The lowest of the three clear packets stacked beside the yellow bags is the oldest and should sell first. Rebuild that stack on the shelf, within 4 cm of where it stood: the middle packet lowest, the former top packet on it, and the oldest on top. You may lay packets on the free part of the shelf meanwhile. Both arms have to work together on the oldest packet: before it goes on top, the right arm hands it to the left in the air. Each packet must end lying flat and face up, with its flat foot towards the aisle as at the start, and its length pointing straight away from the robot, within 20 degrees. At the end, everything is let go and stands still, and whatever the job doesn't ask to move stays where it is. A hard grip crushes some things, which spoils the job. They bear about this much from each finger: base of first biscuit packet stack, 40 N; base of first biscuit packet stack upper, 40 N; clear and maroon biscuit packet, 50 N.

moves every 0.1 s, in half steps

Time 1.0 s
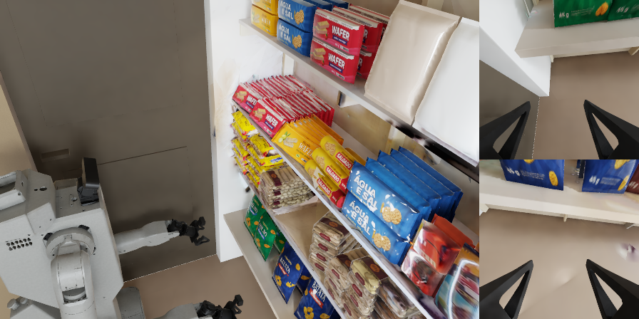C534 R505892498575561524540487409089e362862448 L453891629571561536536513408089e315861565 E500522

L504494500499500497500e502500501 B500500497 E501499
R496502505 L522476489497500490500e507500499
R496502505 L543448485495498481500e518500503
R497502503 L562416484492498471500e530500506
L580386478489498463500e539500509
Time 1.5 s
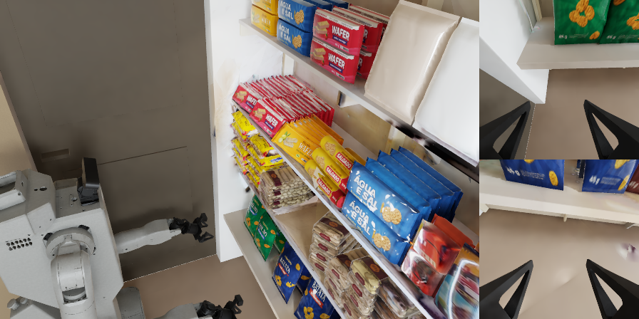C534 R505892498575561524540487409089e362862448 L460881628577552536540505408089e319861567 E500522

L585360482485494455500e547498512
L589340477481494450500e555496513
L585328476478492446500e559494515
L578316477475492445500e565492515
L571308474470492445500e569490517
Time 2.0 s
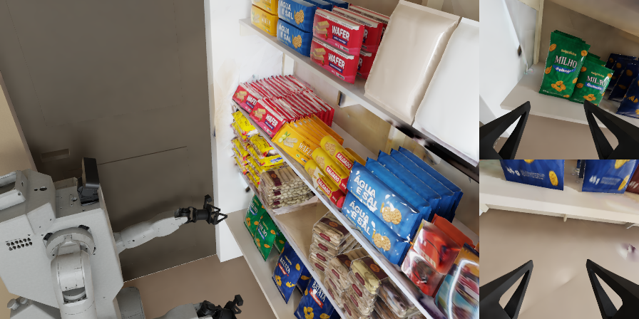C534 R505892498575561524540487409089e362862448 L480842625590522537542470414089e332860571 E500522

L560304474464490445500e572486518
L550306471459492447500e575484517
L542316465455496450500e575480517
L532326463451498455500e573478516
L523340458449502460500e571476515
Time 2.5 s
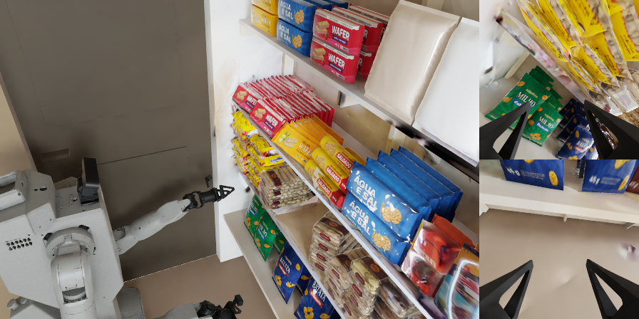C534 R505892498575561524540487409089e362862448 L490800620592499540526426439089e349855576 E500522

L519352452448506464500e569474515
L515368446449510471500e568472514
L514384439451514476500e563472514
L508396436454516482500e558472512
L505410433458518487500e552472510
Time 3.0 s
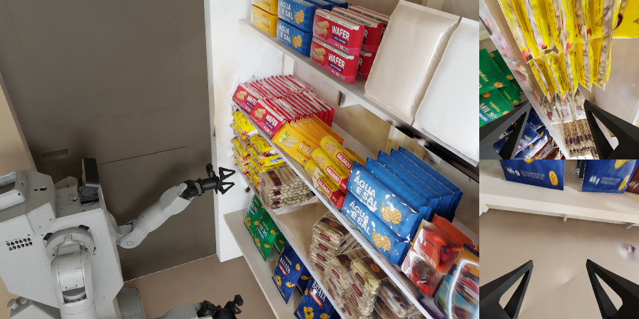C534 R505892498575561524540487409089e362862448 L493773608594498533506403477089e363849581 E500522

L503422434463518490500e546474508
L502434436471518493500e539478505
L501450444476516495500e531482504
L498464456482512497500e523486503
L497478469490508498500e513492499
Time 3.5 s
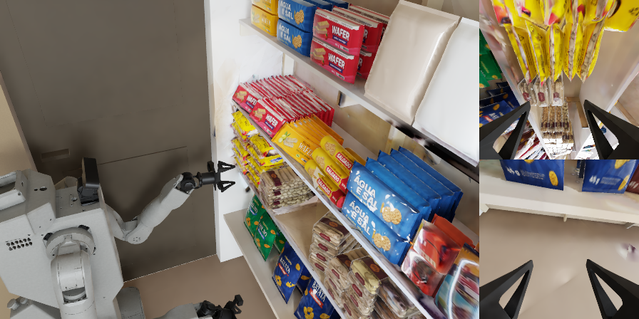C534 R505892498575561524540487409089e362862448 L494761597597500523501400498089e371844583 E500522

L498488482496504499500e506498496
L498496488
L498498488
L498498488
L498498488
L500498489
L499500491
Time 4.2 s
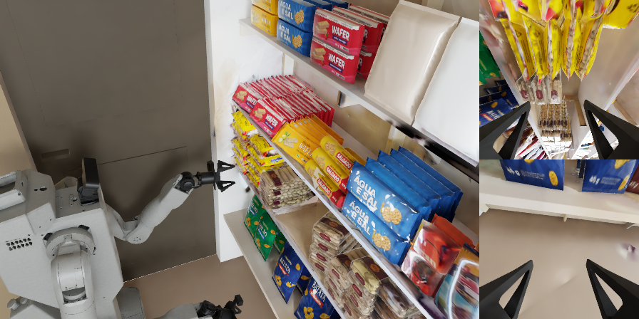C534 R505892498575561524540487409089e362862448 L494760595598500522500400499089e372844583 E500522

L500500496
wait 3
R501496503e502500501
R507488509503500497500e506500502
R514476519507498494500e510500502
R520464530510498491500e518500503
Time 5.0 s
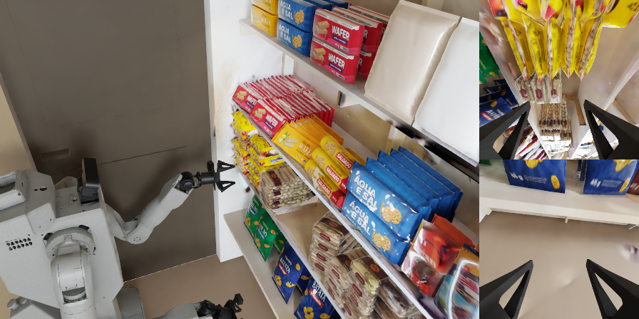C534 R506890501576559526540489409089e363862448 L494760595598500521500400499089e372844582 E500522

R528448537511498489500e526498504
R535434542514498486500e533498504
R539420548517498483500e537498504
R543410554521498480500e542496504
R544400558523498481500e547496506
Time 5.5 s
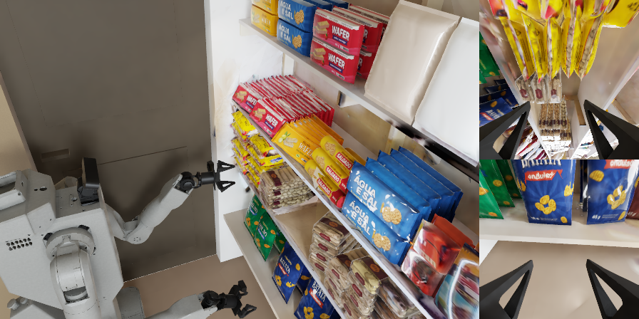C534 R514874513582545536541498409089e371861449 L494760595598500521500400499089e372844582 E500522

R543390560525498480500e551494507
R542378562528498479500e553492506
R540372561530498480500e558490506
R536366560532500480500e562488507
R534358556534500479500e564486506
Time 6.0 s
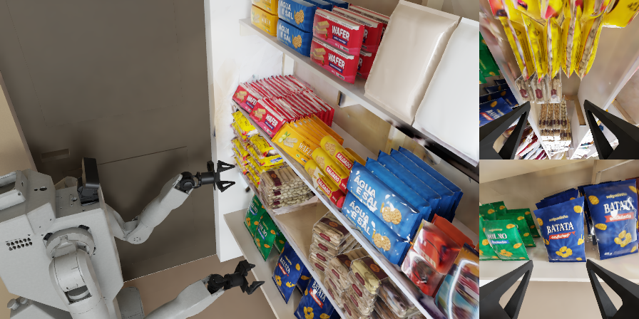C534 R522845528587521545543516411089e383859451 L494760595598500521500400499089e372844582 E500522

R530354555536498480500e566482507
R526354549537500482500e569480506
R521354545538500485500e571478507
R515354545539498488500e571474507
R512358539539500490500e572472507
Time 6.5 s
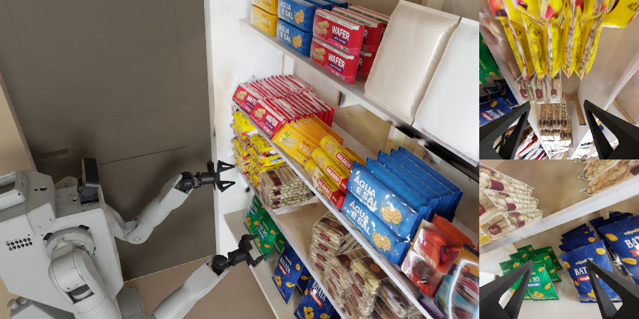C534 R526812541587494548546540421089e399854452 L494760595598500521500400499089e372844582 E500522

R510360534537500493500e572468507
R506366533538498496500e572466507
R504370527539498498500e571462505
R501382524538498502500e569460504
R498390521537498504500e568458503
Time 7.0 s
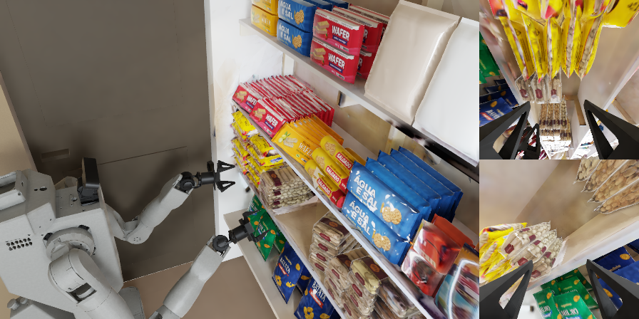C534 R527783549587480545546565440089e415846454 L494760595598500521500400499089e372844582 E500522

R496398520534498507500e566456503
R496406522532496511500e566454503
R494412519532496513500e564452502
R495422517529496514500e560450500
R493432519526496517500e556450499
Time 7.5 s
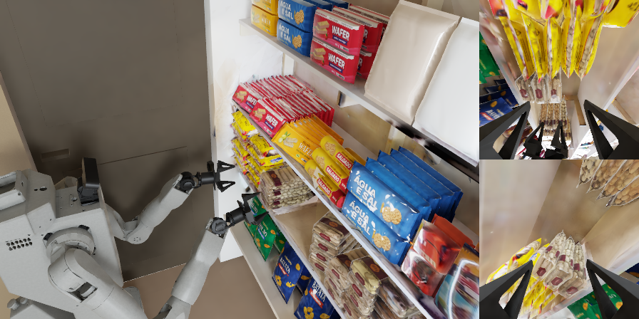C534 R525765555589480542537585463089e429835454 L494760595598500521500400499089e372844582 E500522

R491442518523496518500e554450500
R488446519520496519500e552448499
R488456519520496521500e548448498
R488462519518496520500e545450496
R487466516515496521500e541450495
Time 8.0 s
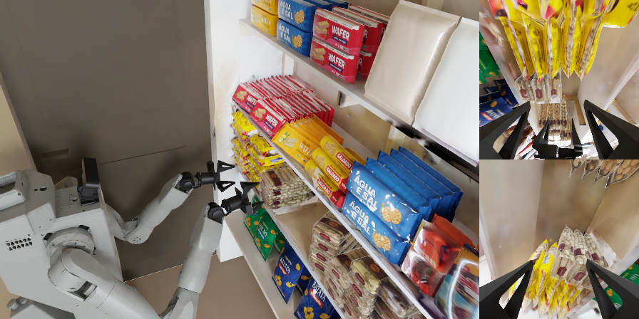C534 R522758561590491543519596481089e440824454 L494760595598500521500400499089e372844582 E500522

R485474516511494522500e538452496
R484476513509496521500e535454494
R484482513509496521500e532456495
R482486512508496518500e528458494
R483488510506498517500e526462495
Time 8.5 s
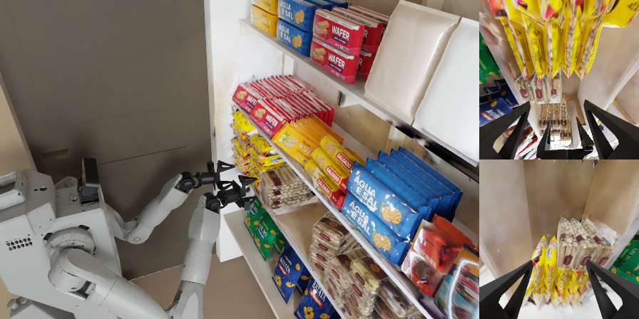C534 R517756565588505546500599489089e448814453 L494760595598500521500400499089e372844582 E500522

R486492509504498517500e523464496
R486490509505498515500e520468497
R487492506504498512500e517472494
R488496504502498512500e513476494
R491496501501498509500e510480496
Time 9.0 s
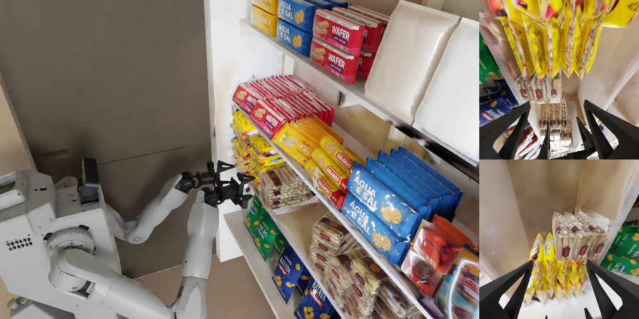C534 R514756568586515549487599491089e452808452 L494760595598500521500400499089e372844582 E500522

R494496500500500506500e508486497
R496496500e504490500
R497496501e503494499
hold
hold
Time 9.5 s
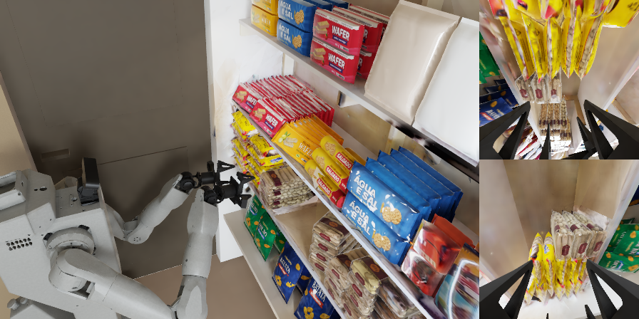C534 R513756568586517549485598491089e453805452 L494760595598500521500400499089e372844582 E500522

hold
hold
R510478513499500504460 L500500500500500500460
R521458528497502507460 L500500500500500500460
R528438537497504507460 L500500500500500500473
R522428541497502507460 L500500500500500500493
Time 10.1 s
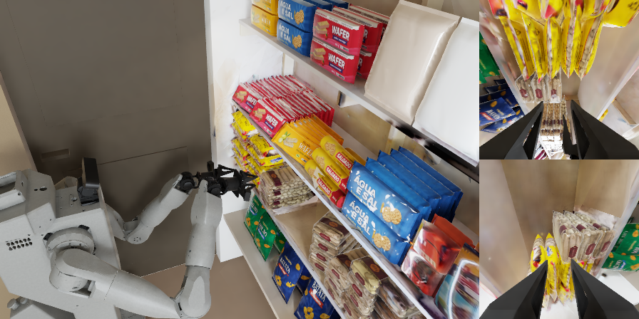C534 R517749573585523547480597489030e456798458 L494760595598500521500400499046e372844582 E500522

R535458537497502507462 L513518494498504499500e491500516
R555480530497504507478e509468547 L528534490498508499500e487502516
R565502532497504507500 L541554488501508503500
R555516541496500505500 L545566496502506505500
R545514537499500504500e490508556 L538558496501506503500
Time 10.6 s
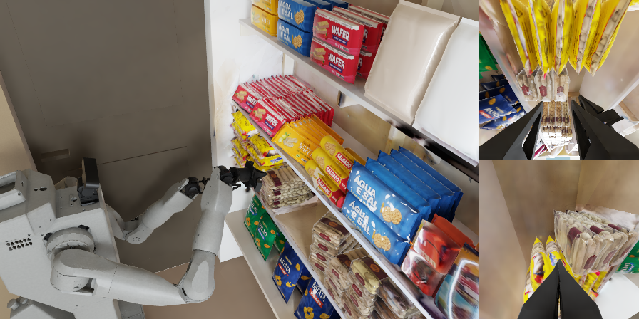C534 R529748580585530544474596487000e459789468 L501767591599499515499400500046e371845583 E500522

R545510533498502506500e490506558 L538558491499506502500
R546510536498502506500 L543560489499506502500
R545518537498500506500 L544564487501506503500e496502500
R541510531498500506500 L552558488501508503500e506496500
R536504527498502506500 L559548491501508503500
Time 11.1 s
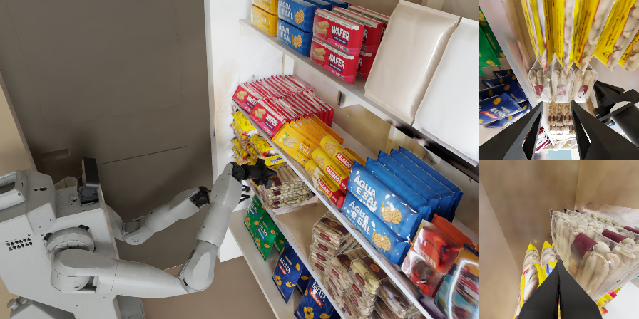C534 R541751587584535542469594485000e457789478 L512782588600500509500400499046e370845582 E500522

R526498521e492492542 L550536498499506502500
R512520513e488518525 L545508501500506500500
R501550509 L546494499501510498500
R497578507 L532490502501506498500
R499578502 L512496503
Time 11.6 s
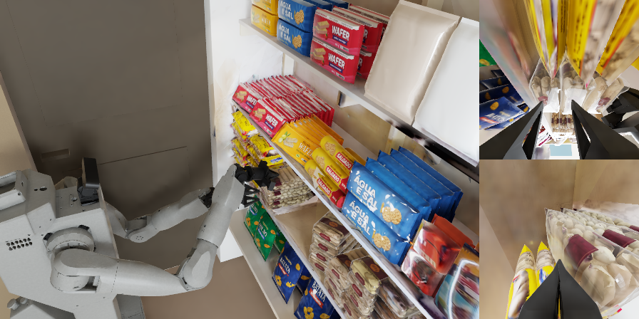C534 R543756590584533543470594486000e455792482 L522785588600501503501400499046e376842582 E500522

R488544491 L500496500
R475534486495500507500
R471536482494500509500e492528482
R468534483497500507500e491528484
R467536485498500506500
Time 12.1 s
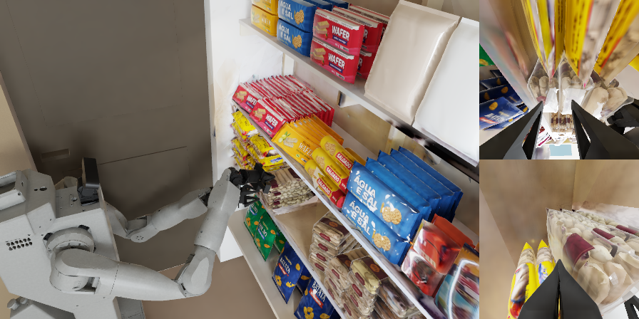C534 R537756586585531543472595487000e454796479 L522784588600500503500400499046e376842582 E500522

R467534485495498507500
R469536481495500507500
R469536481497500507500
R481506488497500507500
R491476496495500507500
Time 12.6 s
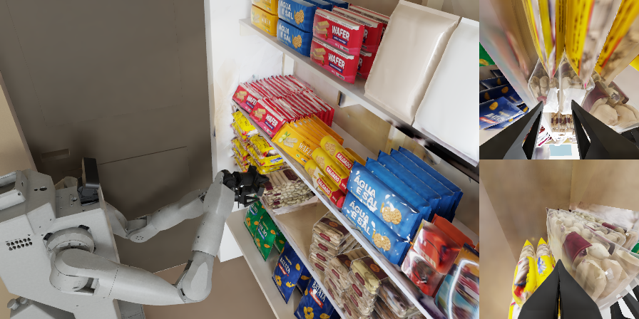C534 R531757583584533543470595486000e456797472 L522784588600500503500400499046e376842582 E500522

R490462492495500507500
R488448482
R469456470506500491500 L490498503
R449468460509498484500 L480500507
R435490463509498482500 L475500509
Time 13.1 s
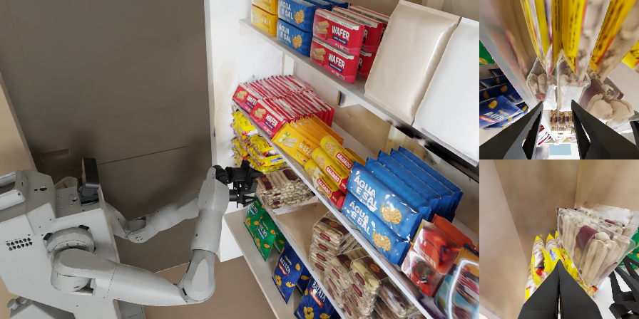C534 R522747578585528545475596489000e460788463 L520783587600499503499400500046e375842582 E500522

R459514477504498491500e483554483 L484504509
R459514479504498489500e477564487 L483504510
R444514478509496484500 L478502513
R422518475509494482500 L473502515
R456518476506498490500 L481504510
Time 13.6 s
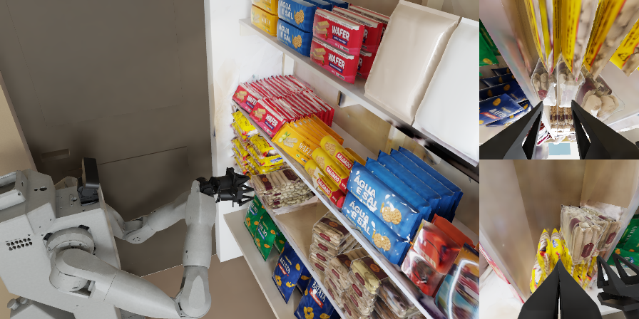C534 R509748573587514548487599494000e455801456 L516783589600499503499400500046e371844583 E500522

R485532483508498486540e468564483 L491506505
R497544490509498482540e454584490
R490560494509498484540e445594491
R487570501503496493540e450578495
R494552504501498498540
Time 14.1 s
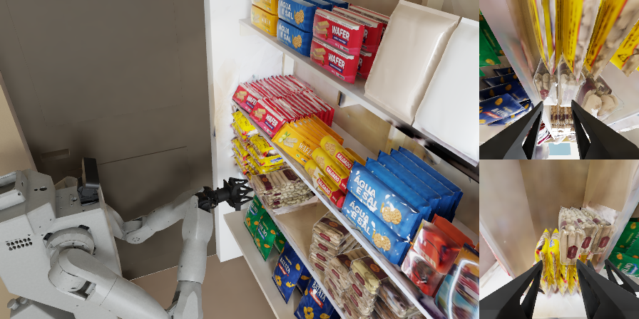C534 R508758570587502549499600500065e447815453 L515784589600500503500400500046e370845583 E500522

R504526501501500498534
R506510500501500496517
R506516500500500500506e477530515
R506524502e474536518
R501528507
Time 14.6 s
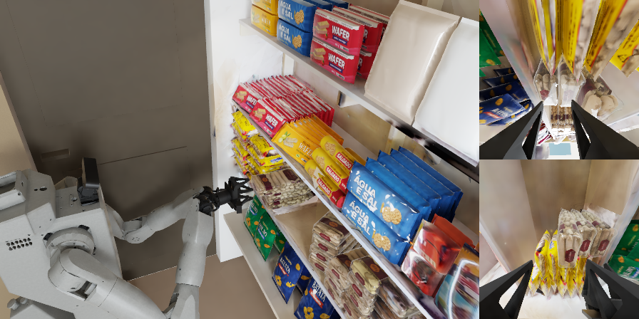C534 R509759569587499549501600501089e443821455 L515784589600500503500400500046e370845583 E500522

R498528510
R505520504
R504512501e485518511
R502506501e487516510
R499506504
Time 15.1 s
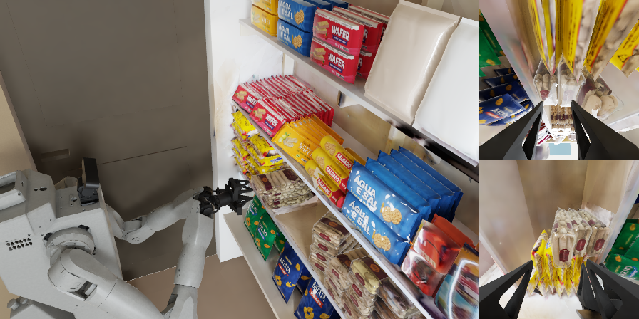C534 R509762570587499549500600501089e441824456 L515784589600500503500400500046e370845583 E500522

R499506504
hold
hold
hold
hold
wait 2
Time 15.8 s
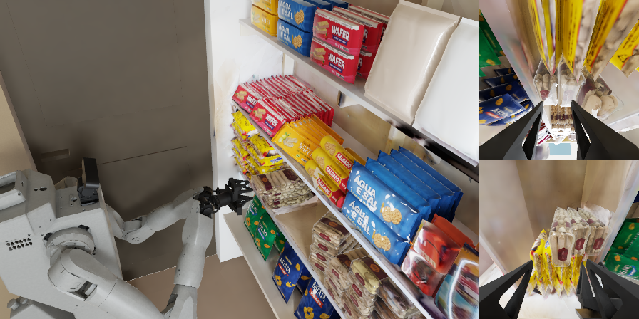C534 R509763570587500549500600501089e440824457 L515784589600500503500400500046e370845583 E500522

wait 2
R518502509
R533502520
R551500529502502501494
R554492532503502499494e501496552
R536488523501502498488e497500540
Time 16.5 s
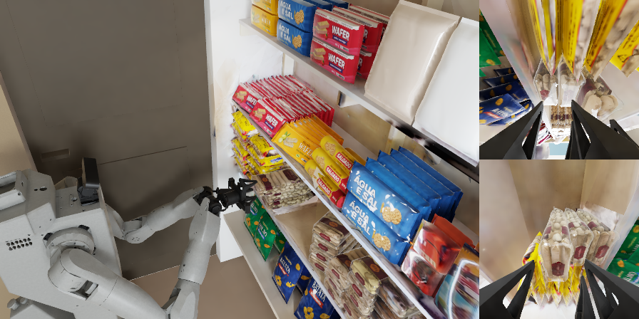C534 R519765575588501548499600500081e441823463 L515784589600500503500400500046e370845583 E500522

R526494521501500498488
R525496523501500498488
R525496512501502498494
R509494504502500501488
R499492502503500499488
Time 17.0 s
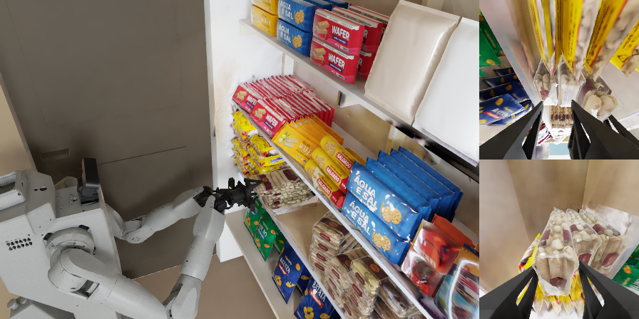C534 R524765578588500548500600501059e440823467 L515784589600500503500400500046e370845583 E500522

R497494501500500500488
R497496501500500500488
R497498501500500500488
R499500502500500500488
R500500500500500500488
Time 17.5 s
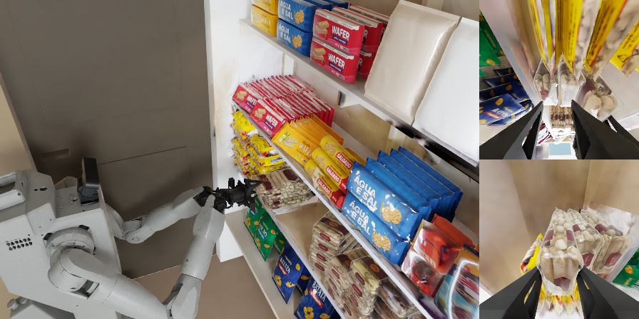C534 R523764578588499547500600501050e441823468 L515784589600500503500400500046e370845583 E500522

R500500500500500500494
R499500502500500500494
R503486493500500500494
R507474481500498500504
R510466474
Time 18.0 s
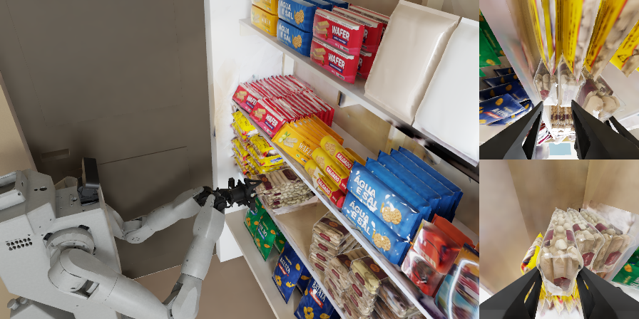C534 R523763578587501549498600500049e441822467 L515784589600500503500400500046e370845583 E500522

R513460468
R509466478
R505472487502502494500
R502476494502502494500
R500478496502502494500
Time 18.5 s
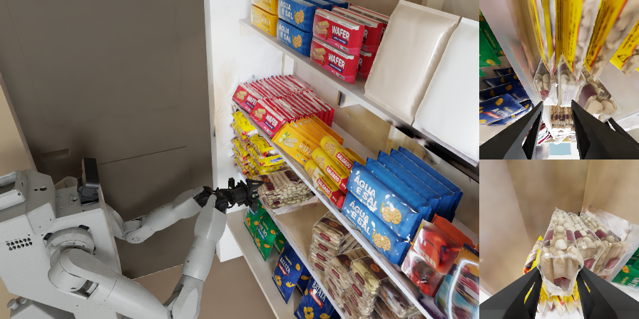C534 R525761574588503548497600499049e443820465 L515784589600500503500400500046e370845583 E500522

R499480497
R501486498
R501492498
R501496498
R501500498
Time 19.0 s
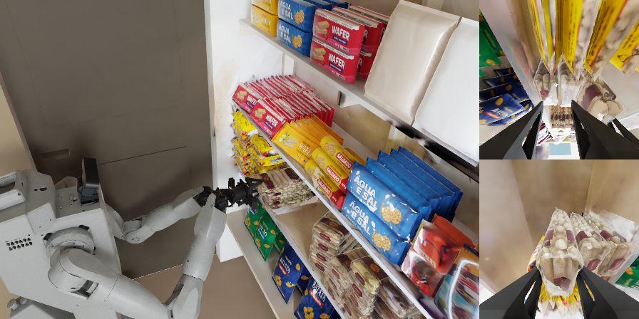C534 R525759574588501548499600500049e443820464 L515784589600500503500400500046e370845583 E500522

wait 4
R510500480
R519500462
R530500441
R536506431
R529510443
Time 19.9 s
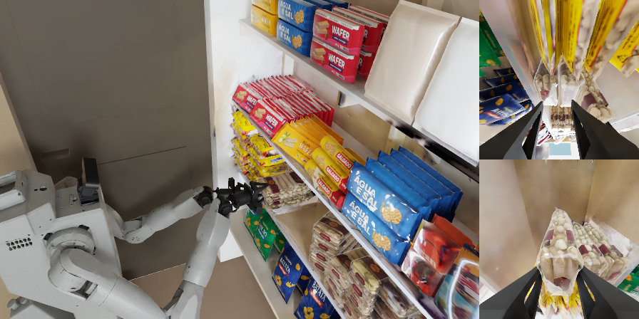C534 R530757563588500548500600501049e443820458 L515784590600500503500400500046e370845583 E500522

R529510445
R530512441499496502500
R531510439
R532528437
R529546443
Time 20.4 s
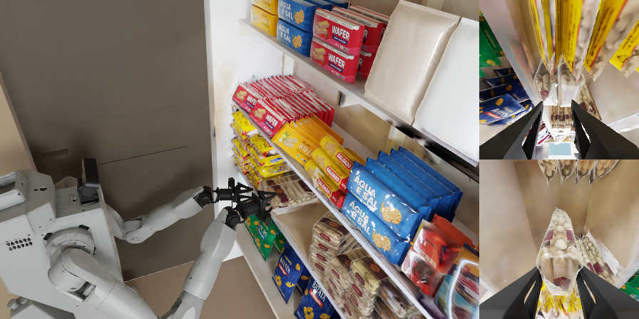C534 R538758548587499549501600501049e442822448 L515784590600500503500400500046e370845583 E500522

R523552453e468536478
R514572471e460546493
R507586488
R499590502
R501588498
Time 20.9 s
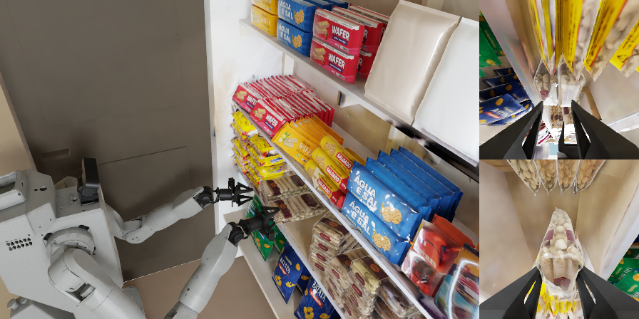C534 R541773542587500549500600501049e434830444 L515784589600500503500400500046e370845583 E500522

R504576495e463536500
R501560496e465532506
R501550498
R496544505
R500536500
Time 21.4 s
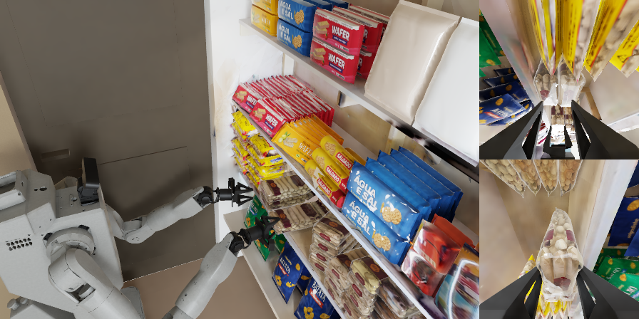C534 R541784541587500549500600500049e428835444 L515784589600500503500400500046e370845583 E500522

R503530499
R500528500e484516509
R500526500e483516510
R499522504501498503500
R497524507
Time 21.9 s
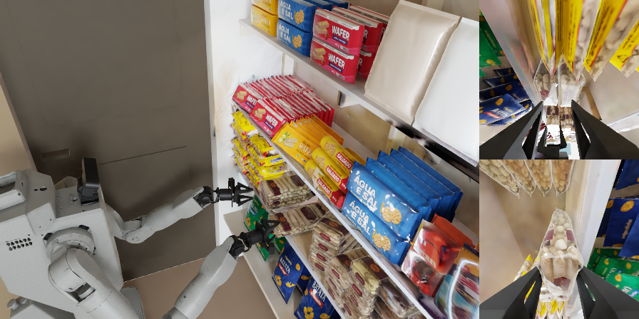C534 R541789541587500549500600500049e426838445 L515784589600500503500400500046e370845583 E500522

R499522502
R499520502
R499516502499498502532
R499510502499498502532
R499512502499498504522
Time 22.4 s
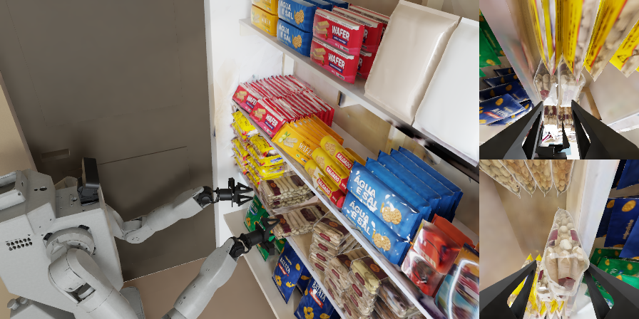C534 R541789540587498549502600501078e425838444 L515784589600500503500400500046e370845583 E500522

R499516504
R499518504
R499514504
R499510502
R500506500
